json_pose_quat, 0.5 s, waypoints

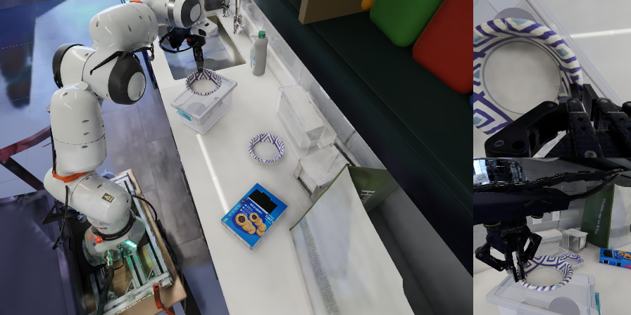R 533 399 200, -4 -7 -100, 28 96 -8, 12. Camera 183 -508 949, 28 48 -83, 86 -50 0
{"arm": {"position": [0.533, 0.399, 0.200], "rotation": [0.013, -0.143, -0.989, 0.040], "gripper": 0.012}}

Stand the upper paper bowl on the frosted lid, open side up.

{"arm": {"position": [0.530, 0.397, 0.191], "rotation": [0.013, -0.143, -0.989, 0.037], "gripper": 0.011}}
